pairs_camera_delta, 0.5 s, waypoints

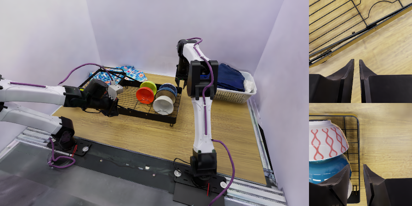R 154 -99 924, 7 53 85, 97 15 -17, 25. L -197 49 837, 53 13 83, 72 45 -53, 10. Camera 652, 0 -76 -65

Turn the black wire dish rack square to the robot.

R: position x=-1 y=+10 z=-3 rotation rx=-3.4 ry=-0.7 rz=+0.8 grip=-1 | L: grip=-1
